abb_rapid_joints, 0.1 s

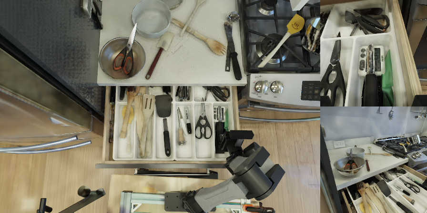R joints -52 125 30 40 -42 -34, 267 -182 -98, 80 8 -60, 0 -99 -13, 34. Camera 149 123 1022, 23 0 -97, 0 -100 1
MoveAbsJ [-51.6,125.0,30.5,40.3,-42.5,-33.7], vmax, fine, tool0;
g_MoveTo 33.7;

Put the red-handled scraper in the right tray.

MoveAbsJ [-46.9,112.3,27.9,33.0,-38.7,-27.4], vmax, fine, tool0;
g_MoveTo 33.4;
